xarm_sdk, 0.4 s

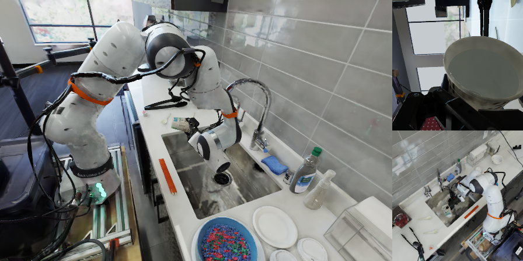R 422 202 105, -11 99 1, -5 1 -100, 79. Camera 129 -602 657, 33 76 -56, 93 -36 5
arm.set_servo_cartesian([422.2, 202.1, 105.3, -89.4, 2.8, 6.5])
arm.set_gripper_position(763)

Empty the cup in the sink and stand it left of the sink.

arm.set_servo_cartesian([427.7, 204.1, 108.1, -88.5, 3.1, 4.6])
arm.set_gripper_position(760)
